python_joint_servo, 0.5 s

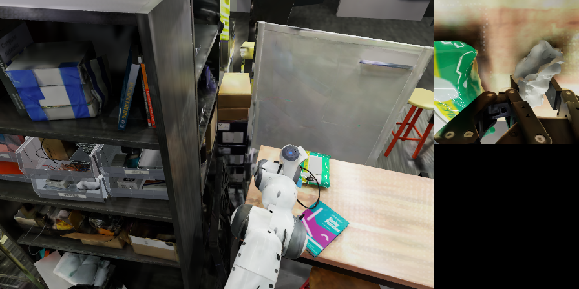R joints -32 64 4 -59 -3 158 -3, 795 -439 14, 49 -25 -83, 44 90 -1, 37. Camera -140 39 1052, 75 -9 -66, -12 -99 0
arm.servo_j([-0.550, 1.121, 0.077, -1.023, -0.048, 2.752, -0.051])
arm.gripper.move(0.037)

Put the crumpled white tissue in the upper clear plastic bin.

arm.servo_j([-0.572, 0.894, 0.088, -1.299, -0.041, 2.786, -0.054])
arm.gripper.move(0.000)
